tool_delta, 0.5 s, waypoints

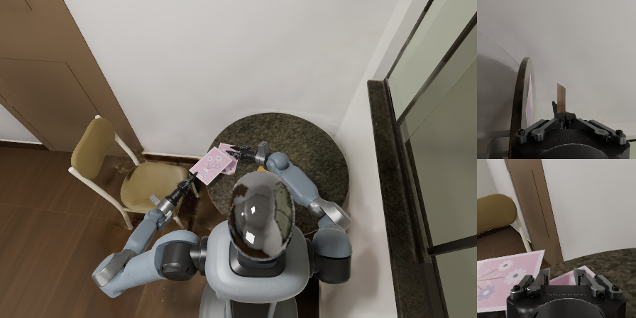R -61 1175 814, -79 36 50, 59 20 78, 36. L -224 1185 676, 62 -11 77, -4 -99 -10, 3. Camera 1252, -1 84 54, 100 1 0

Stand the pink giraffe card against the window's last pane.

R529462408514536545501 L488561529468510509497
